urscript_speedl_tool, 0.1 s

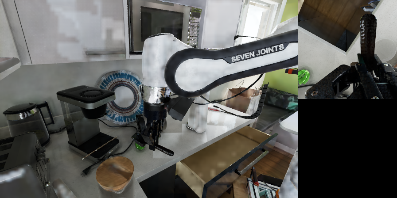R 18 323 406, -2 100 -1, -46 -2 -89, 20. Camera 568, 0 36 93, 100 0 0

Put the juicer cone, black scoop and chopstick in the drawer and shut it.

speedl(in_tool([0.065, -0.117, 0.054, 0.00, 0.01, -0.11]), a=5)
rq_move(255)
